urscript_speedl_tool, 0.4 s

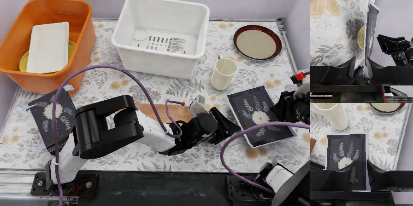R 399 677 358, -22 57 79, 96 0 27, 32. L 249 715 293, 78 39 49, 39 -91 11, 35. Camera 775, -1 88 48, 100 1 0

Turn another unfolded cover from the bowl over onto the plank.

speedl(in_tool([0.000, 0.001, -0.002, 0.00, 0.00, 0.00]), a=5) # right
rq_move(165) # right
speedl(in_tool([-0.006, 0.002, 0.000, 0.00, 0.00, 0.00]), a=5) # left
rq_move(156) # left
